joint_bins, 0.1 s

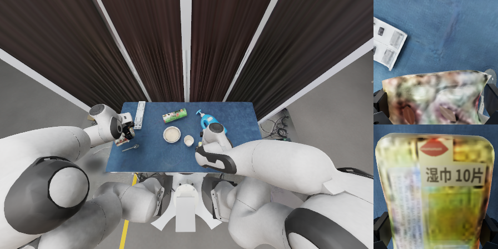R joints 63 -10 -40 -169 0 151 -25, 249 -111 70, -21 4 -98, 5 -100 -5, 74. L joints -10 -5 37 -155 6 151 37, 365 421 116, 0 -1 -100, -87 -49 0, 80. Camera 121 -1 898, 38 3 -93, 4 -100 -1

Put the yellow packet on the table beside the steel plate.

131 134 129 129 138 132 121 179 128 128 128 128 128 128 128 240
